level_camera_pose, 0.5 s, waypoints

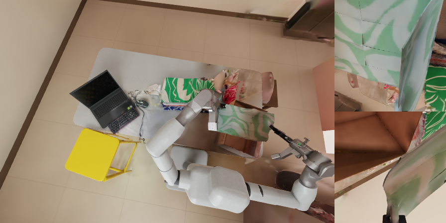R 678 855 140, -19 64 75, -85 -49 20, 9. L 325 788 251, 53 84 10, -84 51 16, 9. Camera 1251, 0 96 28, 100 0 0
R670714285481564575415451520009 L581697313553584510416551516009

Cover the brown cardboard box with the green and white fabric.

R674714284484563576415452521000 L588698311555583510417553516000
